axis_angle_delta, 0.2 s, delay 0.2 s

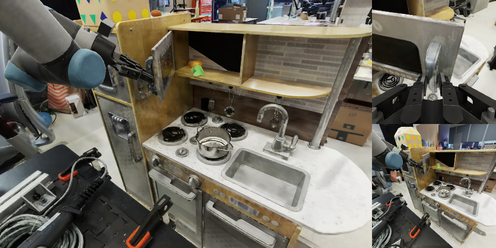R 565 135 325, 64 -51 -57, -62 -78 -1, 19. Camera 212 -320 516, 63 56 -54, 64 -77 -4

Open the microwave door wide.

position: -1.6 1.3 1.0; rotation: -0.17 0.20 -0.96 1.4; gripper: 4.0
